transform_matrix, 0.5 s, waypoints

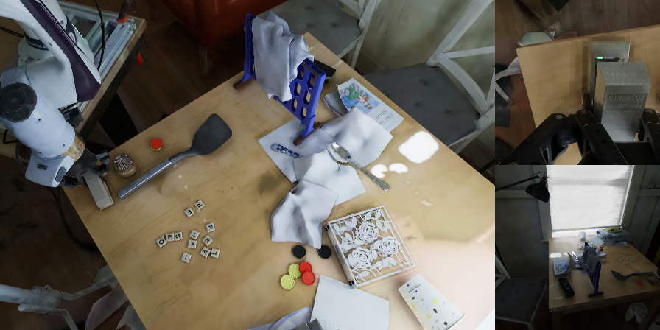R 245 -321 18, -2 1 -100, 68 73 0, 37. Camera 727 -548 820, -13 43 -89, 96 29 0
matrix: -0.733 0.680 -0.018 0.245 0.679 0.734 0.014 -0.321 0.022 -0.002 -1.000 0.018; gripper: 0.037

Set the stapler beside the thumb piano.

matrix: -0.745 0.667 -0.006 0.247 0.667 0.745 0.001 -0.326 0.005 -0.003 -1.000 0.013; gripper: 0.000
